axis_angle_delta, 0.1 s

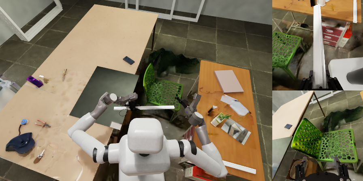R 436 -365 211, 89 9 -44, -13 -89 -45, 70. L 376 5 212, -3 -77 -64, -100 4 0, 31. Camera -151 45 1288, 54 -3 -84, -6 -100 -1

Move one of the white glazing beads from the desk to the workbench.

right position: -5.7 -9.2 -6.9; rotation: 0.19 0.35 -0.92 22.3; gripper: 7.0
left position: 0.0 0.0 0.0; rotation: -0.38 0.01 -0.93 0.1; gripper: 0.0
